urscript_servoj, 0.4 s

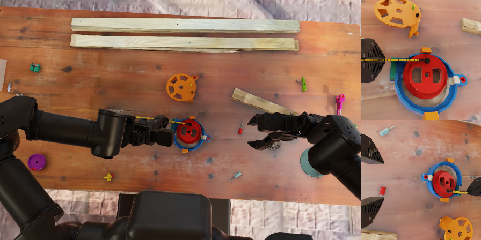R joints -70 -92 77 -133 -34 34 61, 340 -253 125, 0 42 -91, 100 0 0, 59. L joints -99 47 -117 -137 57 56 13, 380 55 44, 46 -32 -83, -86 6 -50, 3. Camera 141 -22 1122, 22 2 -97, 7 -100 0
servoj([-1.2296, -1.5977, 1.3401, -2.3146, -0.5892, 0.5849, 1.0635]) # right
rq_move(115) # right
servoj([-1.7309, 0.8176, -2.0429, -2.3932, 0.9938, 0.9699, 0.2260]) # left
rq_move(249) # left

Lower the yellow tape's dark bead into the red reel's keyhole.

rq_move(112) # right
servoj([-1.6758, 0.8219, -2.0508, -2.4521, 0.9851, 1.0153, 0.3885]) # left
rq_move(255) # left
